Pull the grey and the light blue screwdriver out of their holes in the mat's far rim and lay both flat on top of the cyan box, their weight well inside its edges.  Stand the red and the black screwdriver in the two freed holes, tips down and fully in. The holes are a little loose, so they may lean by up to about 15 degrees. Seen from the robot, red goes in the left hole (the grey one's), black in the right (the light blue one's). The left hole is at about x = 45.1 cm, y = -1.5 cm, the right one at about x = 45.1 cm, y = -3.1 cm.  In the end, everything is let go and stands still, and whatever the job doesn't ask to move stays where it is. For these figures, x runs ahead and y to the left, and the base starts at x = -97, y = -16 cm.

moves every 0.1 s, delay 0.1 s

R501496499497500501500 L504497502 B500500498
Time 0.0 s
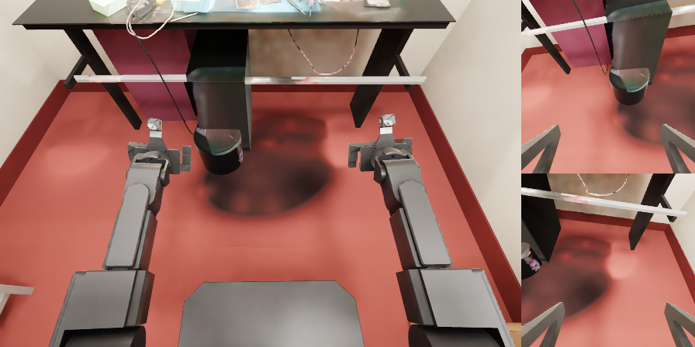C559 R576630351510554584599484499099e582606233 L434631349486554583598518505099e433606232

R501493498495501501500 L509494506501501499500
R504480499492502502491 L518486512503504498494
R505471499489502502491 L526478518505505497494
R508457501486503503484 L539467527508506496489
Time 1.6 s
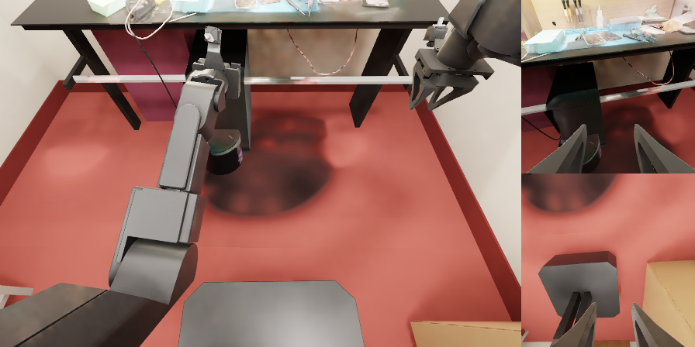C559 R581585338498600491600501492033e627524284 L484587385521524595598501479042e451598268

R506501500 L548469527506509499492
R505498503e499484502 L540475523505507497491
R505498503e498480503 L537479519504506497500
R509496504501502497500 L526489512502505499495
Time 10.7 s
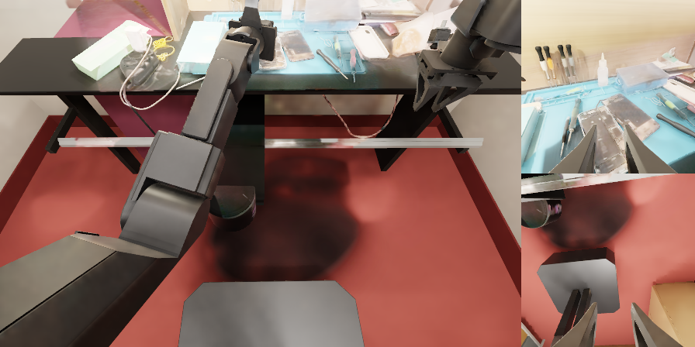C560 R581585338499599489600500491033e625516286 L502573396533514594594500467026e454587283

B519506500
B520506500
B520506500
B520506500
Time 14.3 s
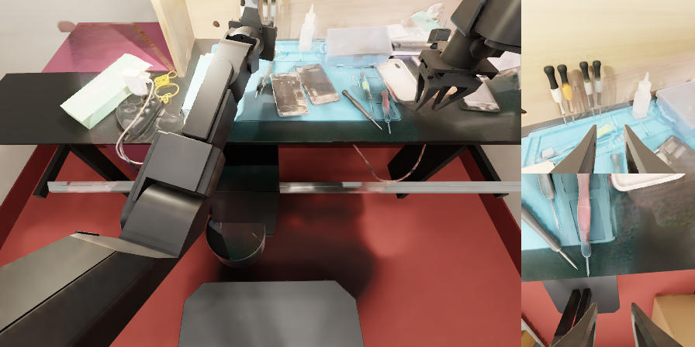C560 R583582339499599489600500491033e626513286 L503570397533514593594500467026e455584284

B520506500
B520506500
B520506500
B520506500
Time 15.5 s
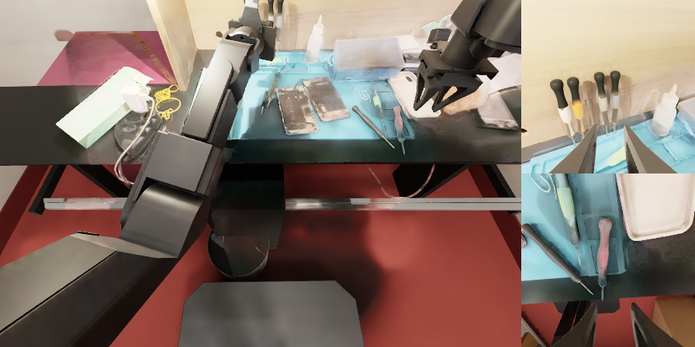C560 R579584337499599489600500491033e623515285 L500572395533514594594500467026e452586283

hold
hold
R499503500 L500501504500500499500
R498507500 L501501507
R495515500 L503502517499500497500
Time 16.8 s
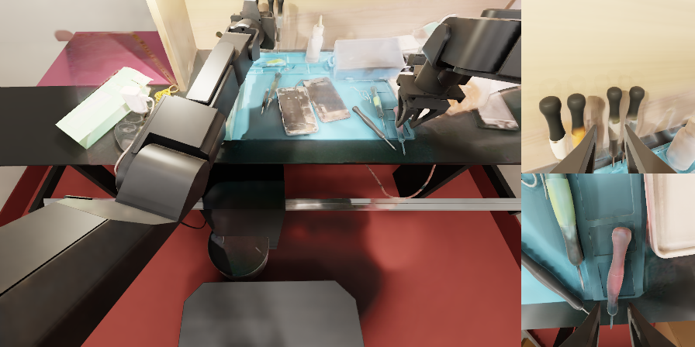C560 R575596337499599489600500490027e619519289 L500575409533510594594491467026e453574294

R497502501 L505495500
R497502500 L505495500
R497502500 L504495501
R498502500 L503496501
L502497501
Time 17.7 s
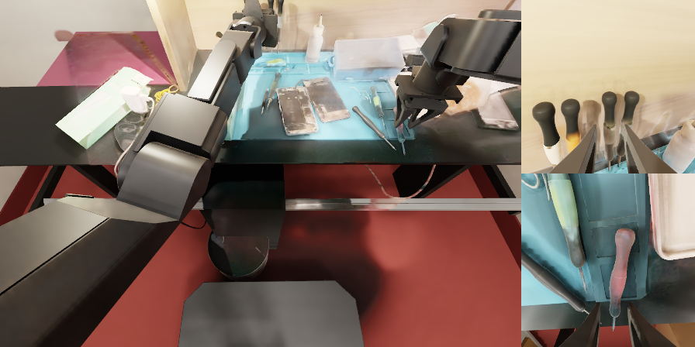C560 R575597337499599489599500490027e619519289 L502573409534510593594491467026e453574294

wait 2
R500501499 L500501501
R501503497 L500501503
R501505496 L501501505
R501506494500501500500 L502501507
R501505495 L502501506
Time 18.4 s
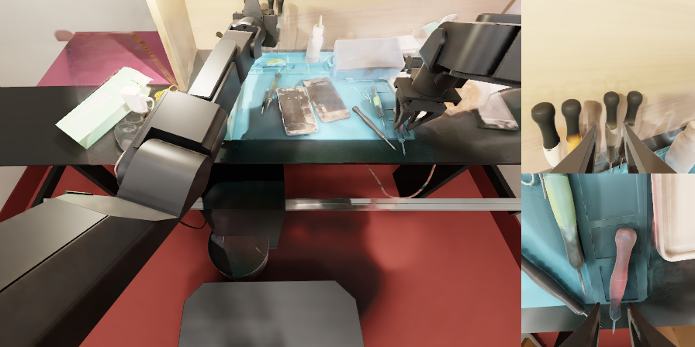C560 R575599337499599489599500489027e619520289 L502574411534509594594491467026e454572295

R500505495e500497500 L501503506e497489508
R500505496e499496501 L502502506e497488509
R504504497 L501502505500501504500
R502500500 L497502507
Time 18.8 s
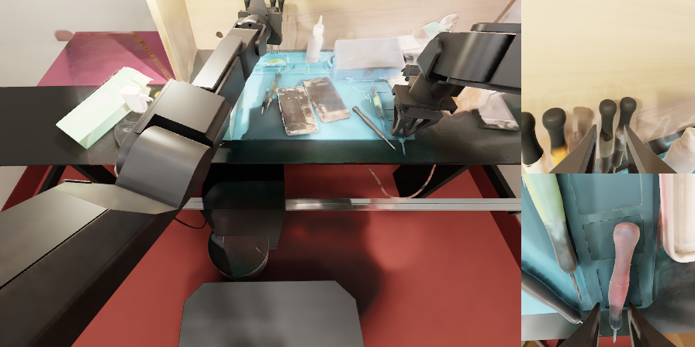C560 R575601335498599489599501488027e619520289 L505574413535510593593490466026e454568298

R502500499 L498503508
R502500499 L498503507
R502501499 L499503505
R502502499 L501503504
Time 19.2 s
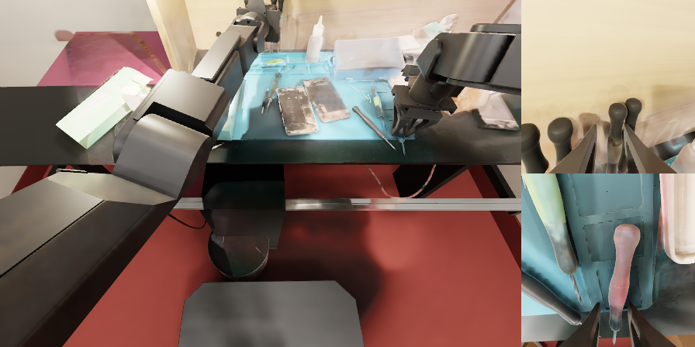C560 R575601336498599489599501488027e619520289 L504574415535510593594490466026e455565300

R501503498 L501503502
R500500500 L500500500
L500500500
hold
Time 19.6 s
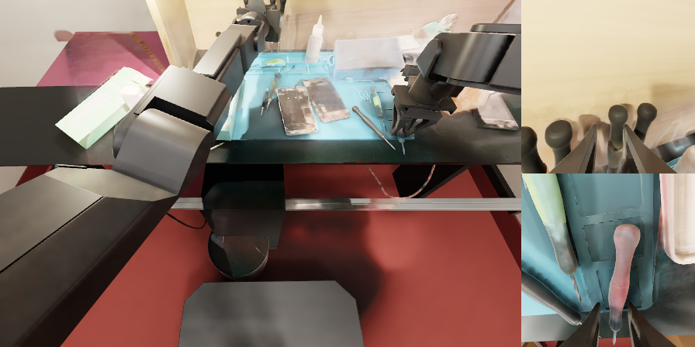C560 R575601336498599489599501488027e619520289 L503574416534511593594490466026e455564301

hold
R500499500 L500499500501500500493
L500499500501500500493
R500499500500500500486 L500500500500500500489
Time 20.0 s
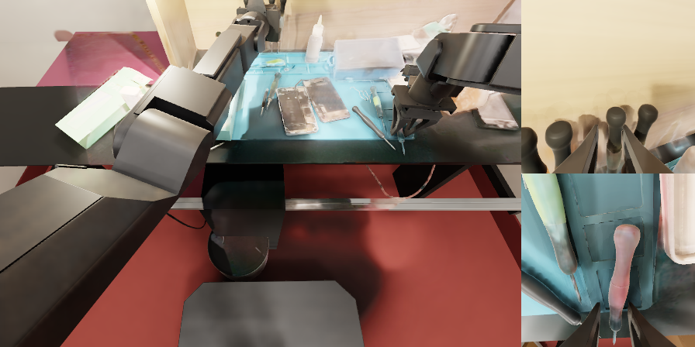C560 R575601336498599489599501489027e619520289 L504574416534510593594490466019e455564301

R500499500500500500486 L500501500500500500494
R501499500500500500492
hold
R502499500
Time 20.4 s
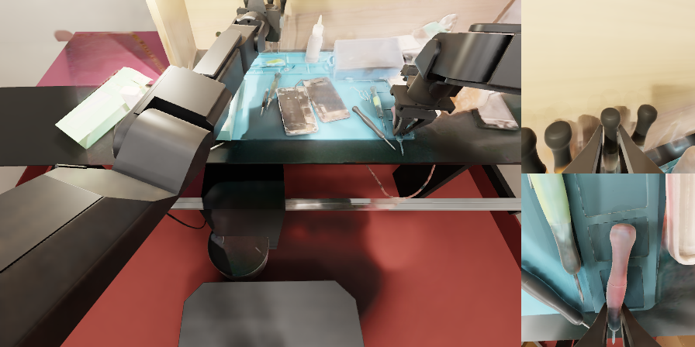C560 R574601336498599489599501489012e618520290 L504574416535510593594490466015e455564301

R502499500
R502499500500501500488 L500500500500500500486
R502499500500500500488 L500500500500500500486
R501499500500500500490 L500500500500500500487
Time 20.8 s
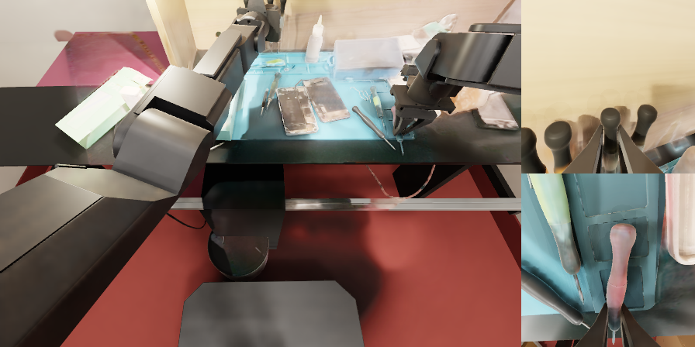C560 R574601336498599489599501489011e618520290 L504574416535510593594490466014e455564301

R501500500500501500490 L500500500500500500487
R501499500500500500490 L500500500500500500487
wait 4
R500498501 L499499500
R499496501 L499498500
R497490502502500500490 L499494500
R493486503 L498489500
R483479511509497500490 L496484498498500501490
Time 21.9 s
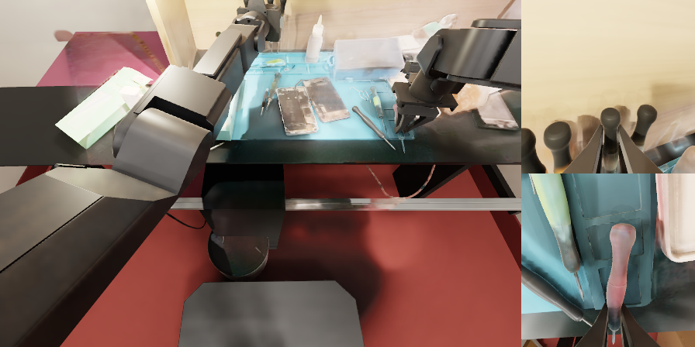C560 R574599336499599490599500488011e618519290 L504574416535511593594490466014e455564301

R474474520515495500490 L496477496498499500490
R459468530522492500490 L490477489494498502490
R449465537527490500490 L484485483487497504490e482510494
R442469537528489500490 L476494476482496506490e477510493
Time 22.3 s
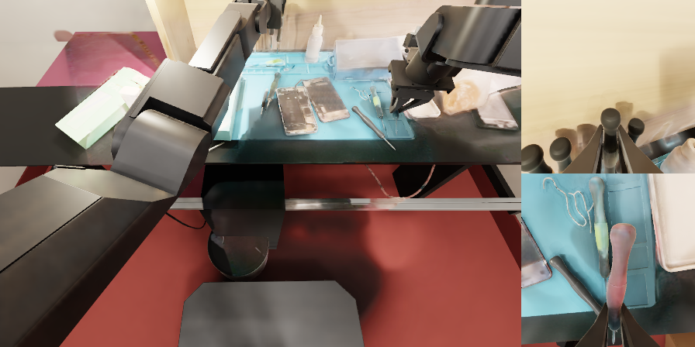C560 R565588348501598519600501493011e615517292 L502568413532527591595488470014e453564301

R443475536528489500490 L474498473479497510490
R443485536527489500490 L478496471478496509490
R444496534526490500490 L479497471478496509490
R445503532525492499490e466536520 L478497472478497509490
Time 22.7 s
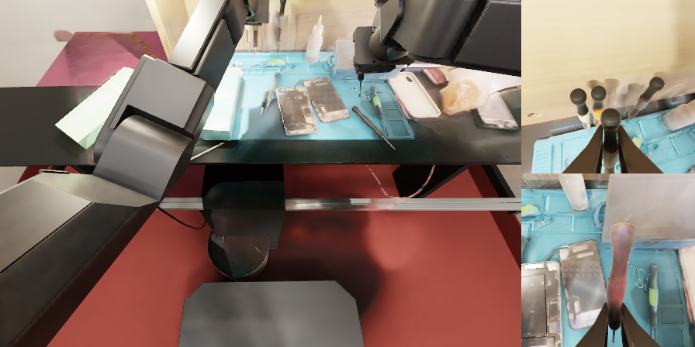C560 R545578365496581559600499507011e605522300 L493572401522564574597491480014e447564300

R447503534525493499490e464539518 L474495475478496510490
R448504536525493500490 L470495474479495511490
R451503538525493500490 L470501471478495510490
R453504538525494499490 L467513466477495510490e451454513
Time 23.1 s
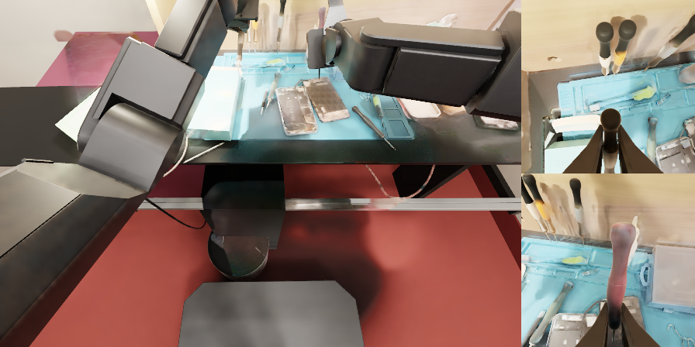C560 R524576380489550586598493517011e591534306 L484575387508589546599497487014e441556303

R455504539525495499490 L463518465476495511490e436418519
R461508537520496499490 L445518464477496520490e443407517
R470510537516498500490 L445522458474495518490e463415511
R484511536509501500490e463519503 L454527464478496516490e481444505
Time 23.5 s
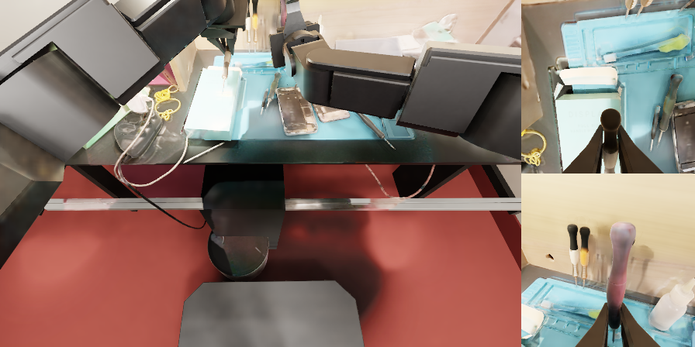C560 R507575394479519596596487523011e576543309 L474582373500599514600501493014e428538307

R493515535503503499490 L465525475485498514490
R497516531 L485521487493500506490
R498514528 L494517496
R499510520 L499514497e503495501
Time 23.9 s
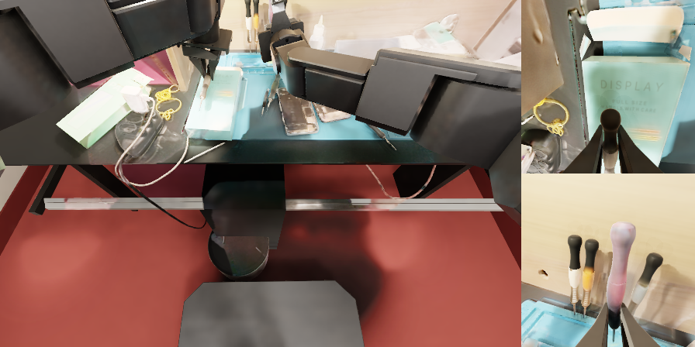C560 R503580406480516597596485522011e565546310 L466588368488599502599512493014e425526308

R501504515 L499514496e504492502
R500500508 L493506499499500503490
R498498504 L497496503
R494498500 L498499501
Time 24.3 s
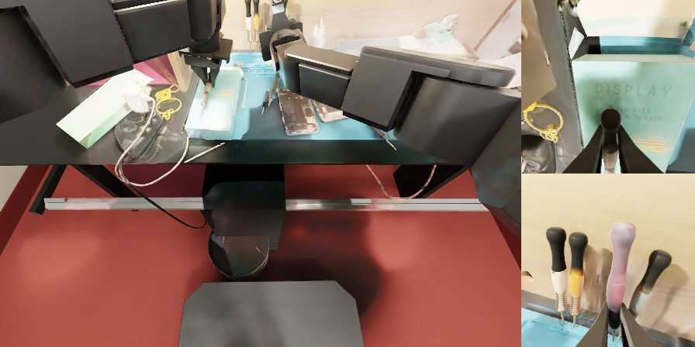C560 R505581410483517597597484520011e560546311 L466592367489599500599511493014e425525309

R493498499
R493498499
R492498499
R494498499
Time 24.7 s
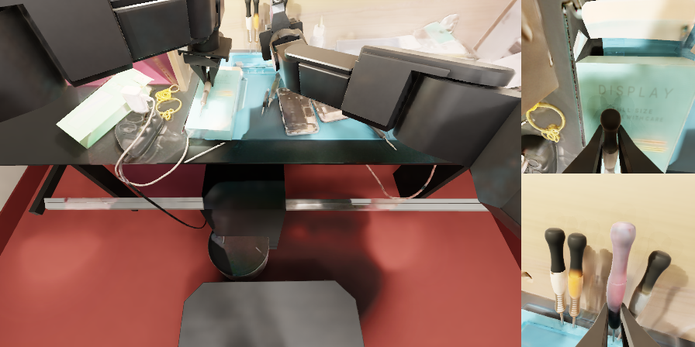C560 R504581410482516597597485520011e560546311 L465592367489599500599511494014e425525309

R497499500
hold
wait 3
R500501501 L501501500
R500502501 L501502500
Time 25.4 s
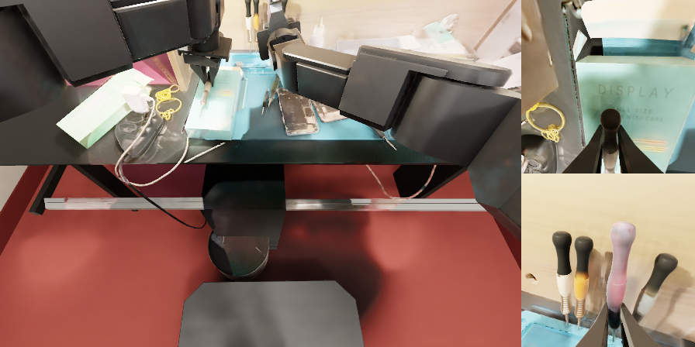C560 R503581410482516597597485520011e559546311 L466592367489599500599511493014e425525309

R500504502 L501504500
R500506502 L501505500e505489503
R500508502 L502503500500500500509e507484503
R500509502 L497499502502501504500
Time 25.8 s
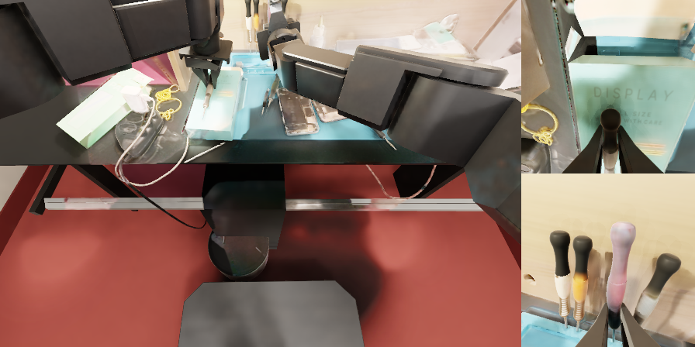C560 R503581411482516597597485520011e558546311 L466593366490599499599510494014e426523309

R501509501 L501500500501501501514
R502509500 L502500500500501501507
R502509500 L501495500e505485502
R501510500 L502491500e505480502
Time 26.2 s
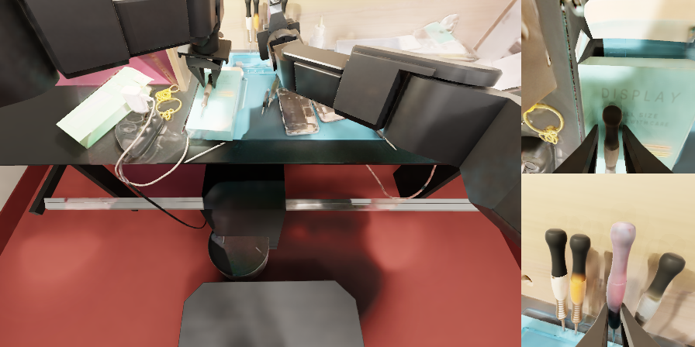C560 R503582412482515597597485520011e556546311 L466593366491600498599509495022e427520309

R499510499 L500483502502502502500
R500511498 L503481501
R500511497 L503483499
R501511497 L502485500e503481500
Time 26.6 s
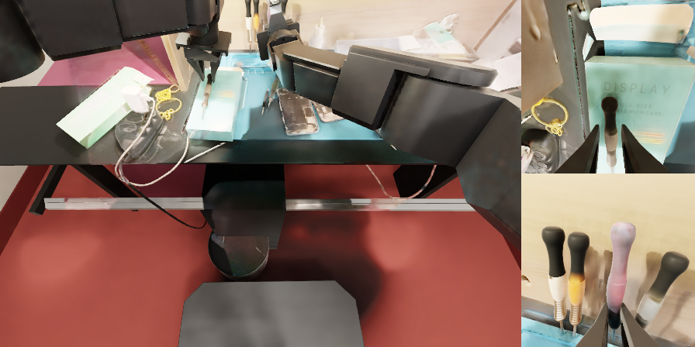C560 R503583412482515597597485520011e555546311 L466587367489599500599511494022e428514310

R500510497 L501492500e504485500
R499508497 L497494502502501503500
R499508497
R499508497
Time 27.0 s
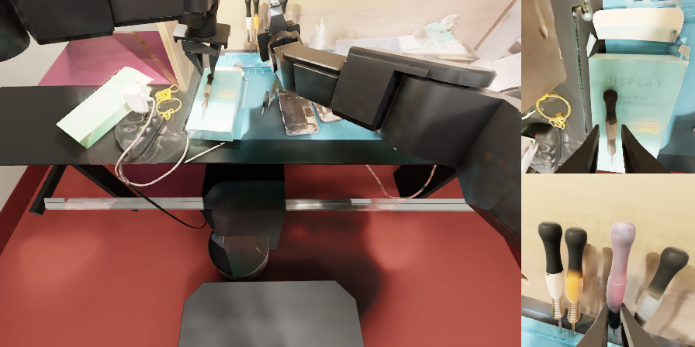C560 R503584412482515597597485520011e555547311 L466586367489599499599511495022e428511310

R499507497
R499503499
R499502499
R499502499
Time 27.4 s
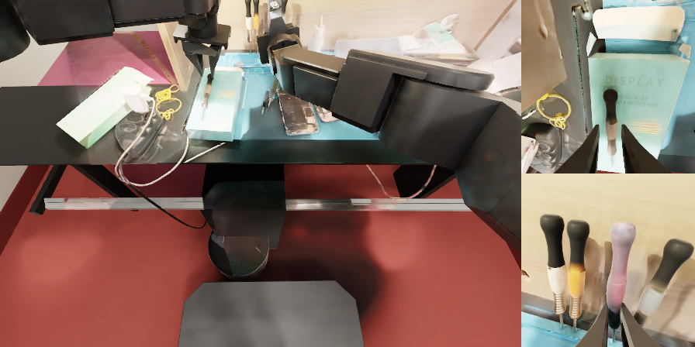C560 R503585412482515597597485520011e555547311 L466586366489599499599511494022e428510310

R500502499
R500502499
hold
hold
hold
hold
R500502499
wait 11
R499501500
R498501501
R496501501
R495501501
R494500500
R495498501
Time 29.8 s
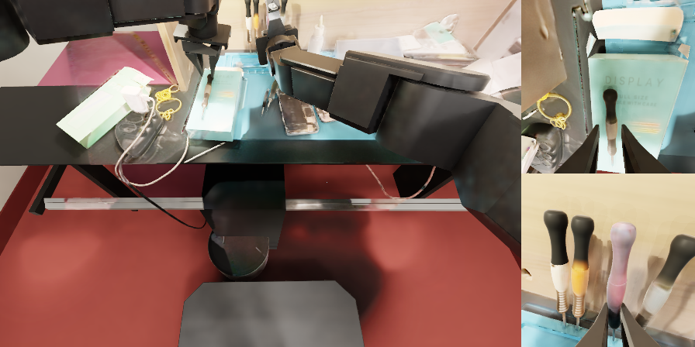C560 R503587411482517597597486520011e554548310 L466585367488599500599512494022e429510310

R492494502
R491494502
R491495502
R492494502
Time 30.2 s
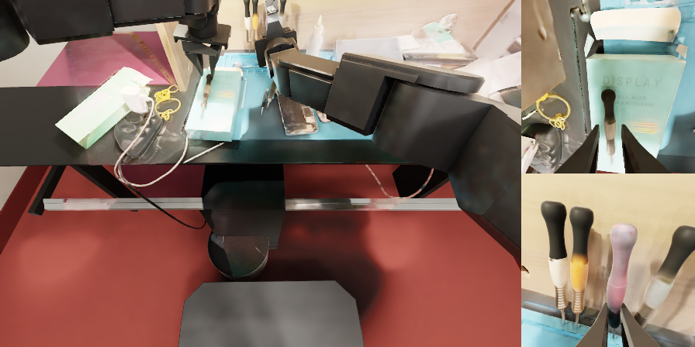C560 R502587412483516597597485519011e553548310 L466585367488599500599512494022e428510310

R492494502
R492493501
R493493501
R493493501
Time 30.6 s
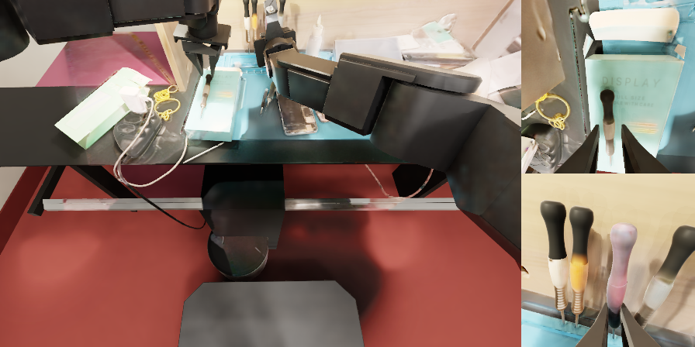C560 R502587412483516597597485519011e552548310 L466585367488599500599512494022e428510310

R493493501
R493493502
R493493501
R493493501
R492492501
R493493501
R493493501
R493493501
R493493502
R500500500500500500490
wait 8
R501500500
hold
R501500500 Le505491501
R500500500500500500514 Le506490501
L499498501
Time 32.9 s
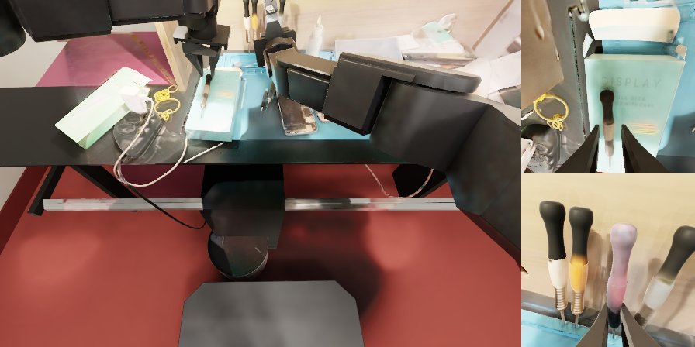C560 R502587412483516597597485519012e552548310 L465585367488599500599512495022e429509310

R501500498500500500507 L504501500
R504496498 L504503499
R504492491 L506500502503501498500
R505493484 L509497505507501496500e499493499
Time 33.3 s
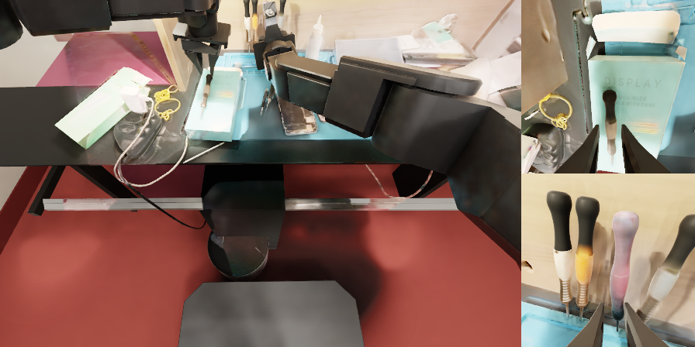C560 R501588409484518597597486519019e556549310 L466585368488599503599512494022e429508310

R510492473496498499500 L517493510515504494500e493496498
R516490467491498497500 L520486516522506494500
R524482463485497496500 L527484516524506491500
R527477463480496495500 L526486515524506491500
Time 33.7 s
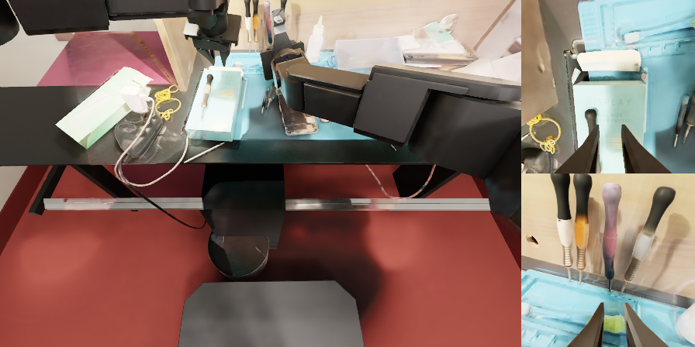C560 R509593395485537592596485522019e571547309 L475579376497594533599507490022e428508309

R530466465479495495500 L526491512523506491500
R533466466478496495500e549458494 L526495511523506491500
R535472465478497494504e543462490 L526496512523506491500
R535476465477497495500 L525498513523506491500e494537498
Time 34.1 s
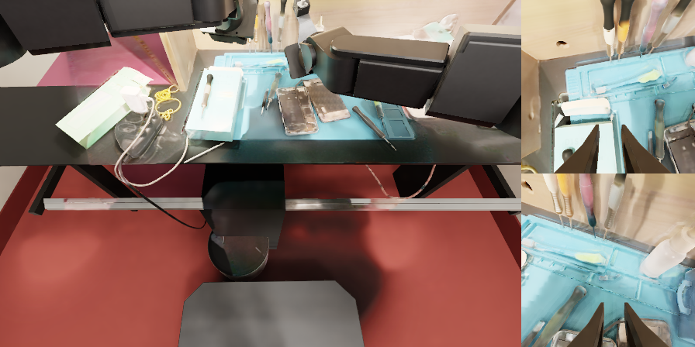C560 R523588378487571570594486532020e590533307 L486573384511574566598501482022e425516309

R538478466477498494500 L525503514523506491500e498542498
R543480467478499493500 L526510512521506489500
R545492463477498493500 L523510515522505491500
R548499461477499493500 L525508517523504491500
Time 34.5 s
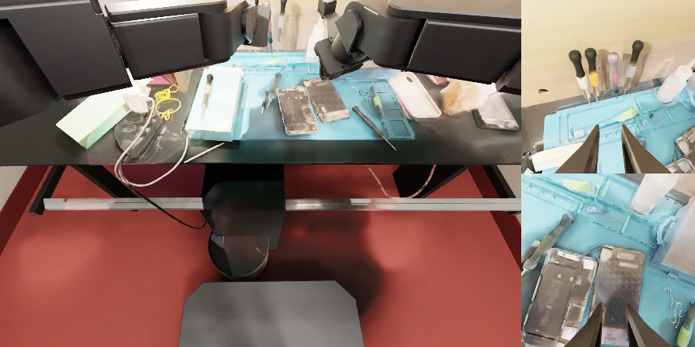C560 R538586361492593536591492542022e603523302 L497571390526543587596498472022e426530308

R550502460476500493500e529487480 L523509519522503492500
R549501460476499493500e526487480 L520512520521503492500
R542503467480500495500 L513512524515501494500
R537505475484501495500 L507513527509499496500
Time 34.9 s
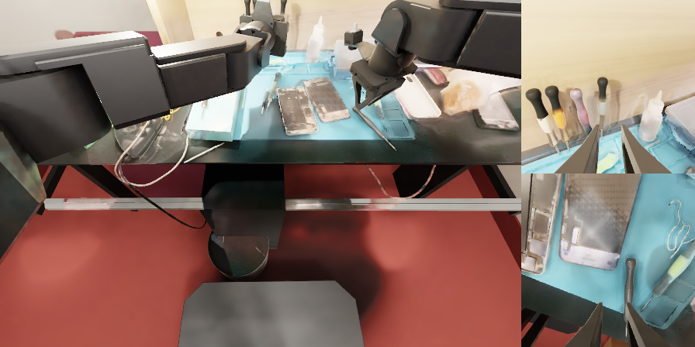C560 R556590342502600499589499547022e611519296 L509572397537511592593497463022e435540308

R523508488491501497500 L502507529505497499500e527510502
R514511500498502498500e498489502 L499507528501496500500e526505502
R509509505501503499500e495487505 L496509521499497499500
R509503508502502497500 L494508516499497500500
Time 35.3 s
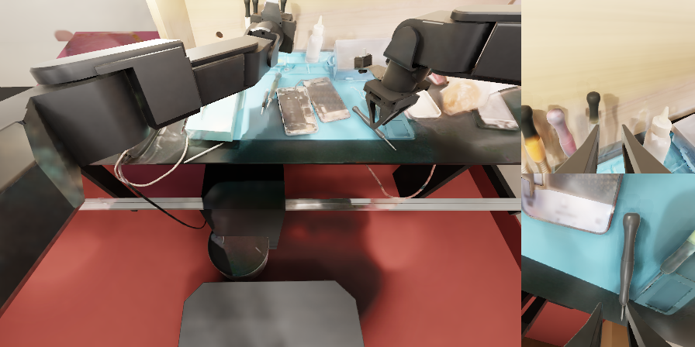C560 R562597335504599487588502547022e614517294 L513573406538505592593499462022e444543309

R504494513503502499500 L492504510499497500500
R502493511503501499500 L494502506
R501493511503501500500 L496500503
R501493510503501500500 L497500502
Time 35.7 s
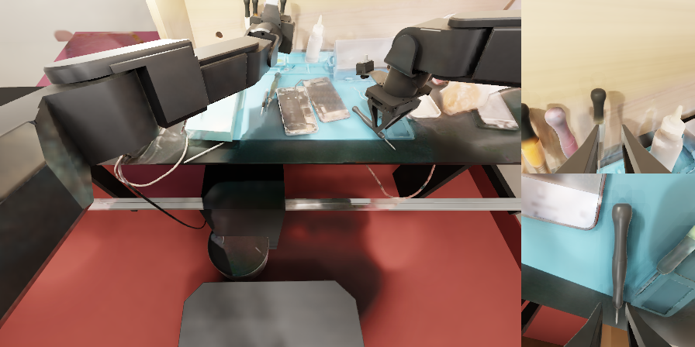C560 R562597335505599488589502547022e613516295 L511574408536506593593499464022e446543310

R501493510503501500500 L497500502
R501493510503501499500 L498500502
R501494509 L497500502
R499496506 L499499501
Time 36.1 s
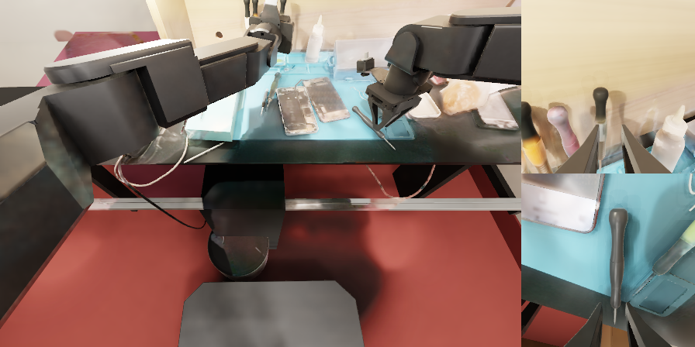C560 R562596337505599489589501546022e613516295 L511575408535507593594499465022e446543310

R500498503
R501499501
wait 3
R500501500 L499498502
R499503500 L498497503500500502500
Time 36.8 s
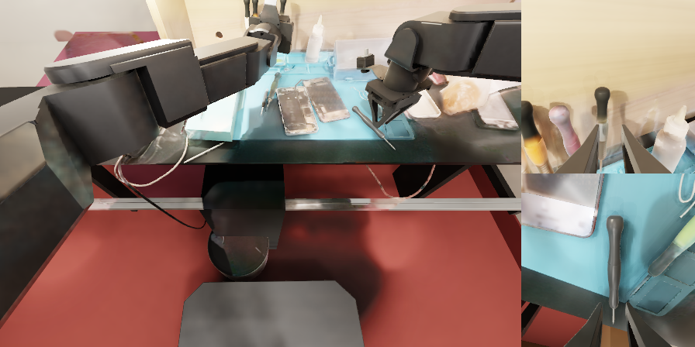C560 R562596338505599490589500546022e612515295 L511575408536507593593498464022e446543310

R499506500 L496496505500500503506
R499509499e494496505 L496496506500500504506
R499510498e493494505 L495499506500500504500
R501509497 L498501506500500503500
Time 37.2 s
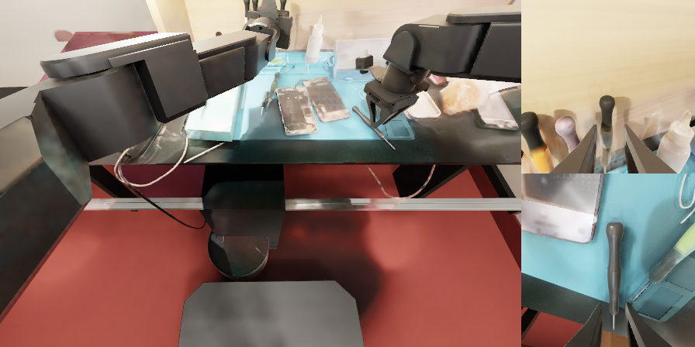C560 R562598338505599490589500546022e612515296 L509573410535508593594500465026e447541310

R500507500 L501502507
R500508498 L502501506
R500509497 L501501506
R499509496e496498504 L500502508
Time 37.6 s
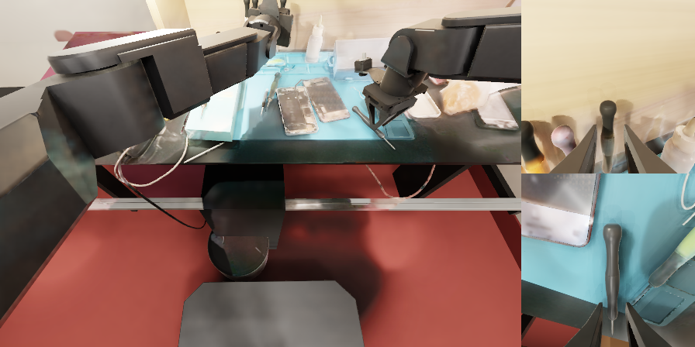C560 R562599339505600492589499546022e610514297 L510573412536508593593500464026e450541311

R499510495e495498504 L500502508
R501507496 L500501506
R500503500 L499501506
R500503499 L498501504
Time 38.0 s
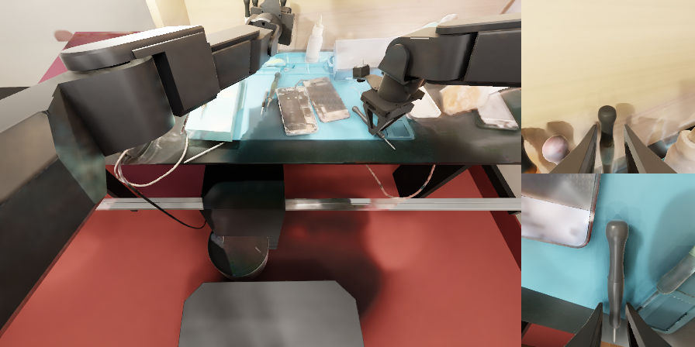C560 R562601338505599491589499546022e610514297 L511573414536508593593501464026e453540311

R500504498 L498501502
R500505498
R500507497
R500507497
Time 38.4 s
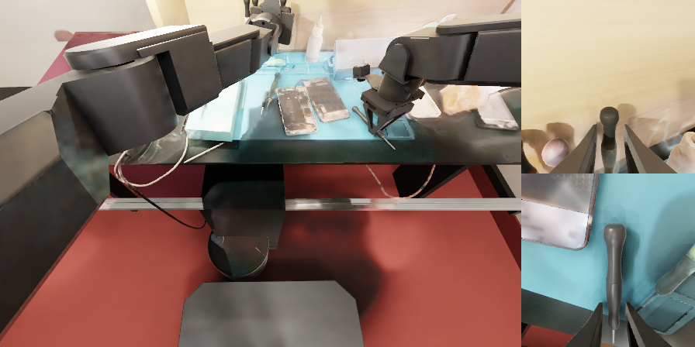C560 R562601339505600492589499546022e609514297 L511574415535508593593501464026e454540311

R499508496e496499503
R500509496e496500503
R500508495
R500500500500500500500 L500500500
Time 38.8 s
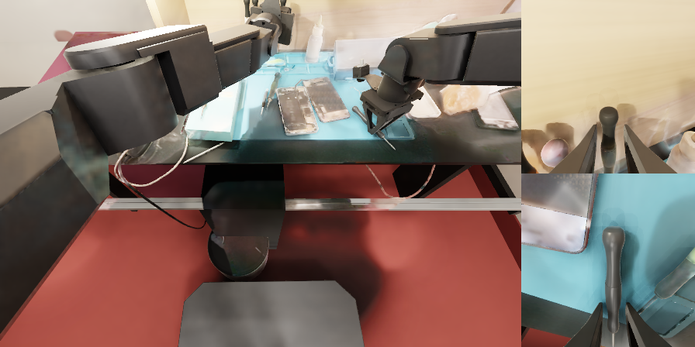C560 R562602339505600492589499546022e609513298 L511574415535508593593502464026e454540311

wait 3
R500500499 L500500500500500500493
L500500500500500500493
R500500499500500500490 L500500500500500500489
R500499499500500500490 L500500500500500500494
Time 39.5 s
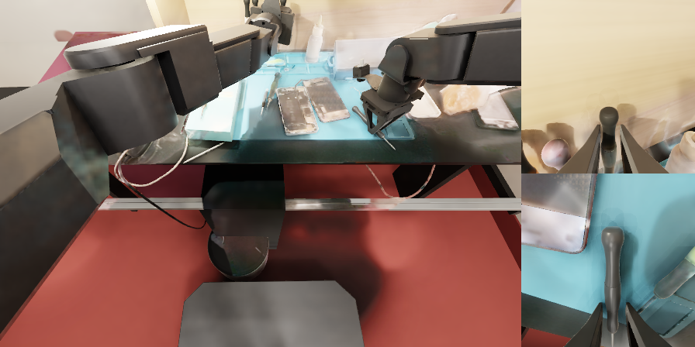C560 R562602339505600492589499546019e609513298 L511574415535508593593502464016e454540311

R499499499500500500494
hold
hold
hold
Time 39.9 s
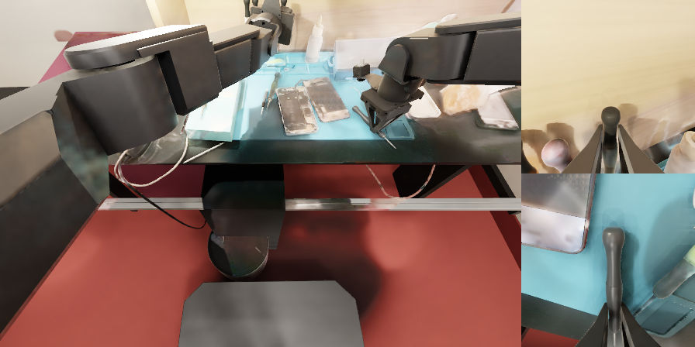C560 R562602339505600492589499545012e609513298 L511574415535508593593502464015e454540311

R499500499499500500489 L500500500500500500486
R499500499500500500489 L500500500500500500486
R499500500500499500491 L500500500500500500487
R499500500500499500491 L500500500500500500487
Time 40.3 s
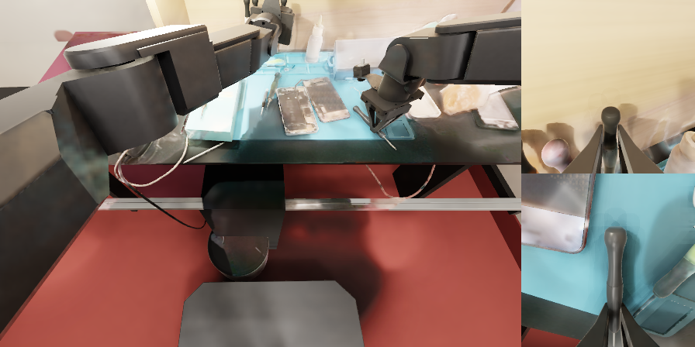C560 R562602339505600492589499545010e609512298 L511574415535508593593502464014e454540311

R500500500500500500491 L500500500500500500487
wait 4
R500498500 L500499500
R500496500 L500498500
R499490502501500501491 L500493499
R497485504502500501491 L500489499
R491477512508502503491 L501482497499501500490
R483472520514503506491 L499480494497500500490
